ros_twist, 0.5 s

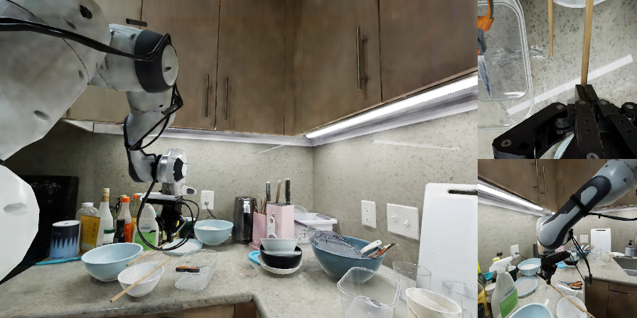R 598 231 115, -2 1 -100, -13 99 1, 5. Camera -23 -292 374, 93 37 8, 37 -93 3

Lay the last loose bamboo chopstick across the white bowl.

twist: {linear: {x: -0.045, y: 0.000, z: -0.067}, angular: {x: 0.00, y: 0.00, z: 0.01}}
gripper: {position: 0.000}
